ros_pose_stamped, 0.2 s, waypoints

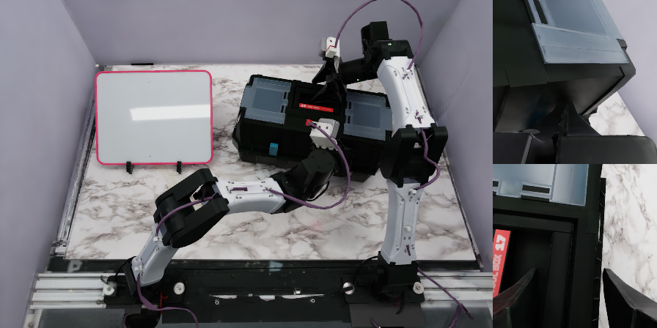R 492 -146 206, 14 88 -46, 99 -10 10, 60. L 310 -223 175, 76 -65 -10, -49 -66 56, 0. Camera -157 43 956, 48 0 -88, 0 -100 0
right_pose: {position: {x: 0.4919, y: -0.1458, z: 0.2064}, orientation: {x: -0.618, y: -0.590, z: -0.412, w: 0.316}}
right_gripper: {position: 0.0598}
left_pose: {position: {x: 0.3104, y: -0.2235, z: 0.1751}, orientation: {x: 0.739, y: -0.039, z: 0.535, w: 0.408}}
left_gripper: {position: 0.0000}

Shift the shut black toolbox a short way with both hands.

right_pose: {position: {x: 0.4829, y: -0.1492, z: 0.2328}, orientation: {x: -0.619, y: -0.589, z: -0.404, w: 0.327}}
right_gripper: {position: 0.0639}
left_pose: {position: {x: 0.2913, y: -0.1575, z: 0.1742}, orientation: {x: 0.739, y: -0.191, z: 0.538, w: 0.358}}
left_gripper: {position: 0.0034}
